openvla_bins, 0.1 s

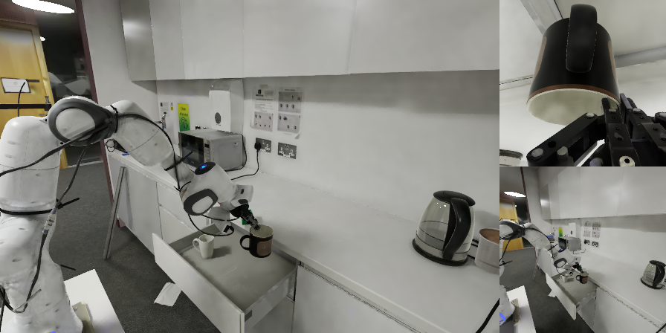R 25 236 957, 50 68 53, -50 -27 82, 6. Camera 578, 1 -95 -30

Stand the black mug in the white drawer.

127 137 130 128 129 128 0
